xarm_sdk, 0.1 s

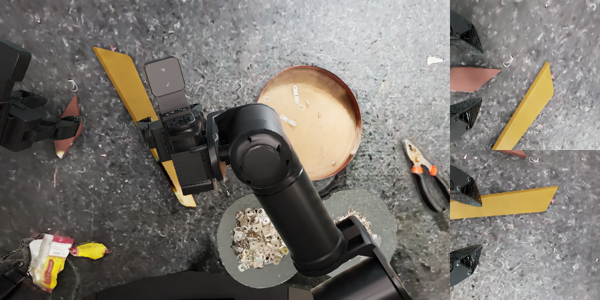R 405 49 66, 34 17 -92, 30 -95 -6, 58. L 414 244 60, 26 -29 -92, -50 -86 13, 63. Camera 306 6 873, 4 -8 -100, -1 -100 8
right.set_servo_cartesian([405.3, 49.0, 65.6, -176.3, -22.2, 16.0])
right.set_gripper_position(532)
left.set_servo_cartesian([414.1, 244.4, 59.8, 172.0, -21.4, -27.1])
left.set_gripper_position(583)

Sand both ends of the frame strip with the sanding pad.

right.set_servo_cartesian([399.6, 62.5, 58.6, -177.9, -18.3, 19.0])
right.set_gripper_position(525)
left.set_servo_cartesian([406.4, 242.7, 54.2, 174.1, -17.4, -29.3])
left.set_gripper_position(580)
